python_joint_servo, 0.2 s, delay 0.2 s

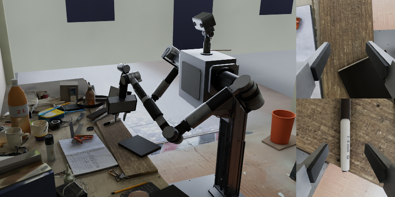R joints 125 -82 -86 -113 21 129 -19, 517 -313 74, 31 16 -94, 46 -89 1, 44. L joints -142 -100 147 -89 -51 96 14, 552 -56 143, 0 -43 -90, -100 0 0, 43. Torso joints 550. Base. Camera 935 1501 849, -31 -89 -34, -94 33 0
right.servo_j([2.188, -1.424, -1.507, -1.969, 0.363, 2.258, -0.326])
right.gripper.move(0.044)
left.servo_j([-2.471, -1.745, 2.560, -1.550, -0.887, 1.677, 0.251])
left.gripper.move(0.043)
torso.move(0.550)
base.move(0.000, 0.000, 0.000)

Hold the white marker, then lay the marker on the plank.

right.servo_j([2.127, -1.425, -1.509, -1.969, 0.360, 2.179, -0.324])
right.gripper.move(0.043)
left.gripper.move(0.044)
